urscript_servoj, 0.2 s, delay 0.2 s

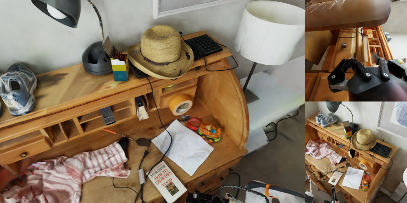R joints -90 65 25 -118 43 106 -75, 356 -158 -1, 56 83 -1, 1 0 100, 60. Camera 117 89 993, 64 -21 -74, -32 -95 -1
servoj([-1.5714, 1.1311, 0.4295, -2.0508, 0.7433, 1.8504, -1.3126])
rq_move(82)

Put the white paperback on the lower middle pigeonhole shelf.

servoj([-1.5734, 1.1184, 0.4286, -2.0606, 0.7489, 1.8341, -1.3165])
rq_move(84)
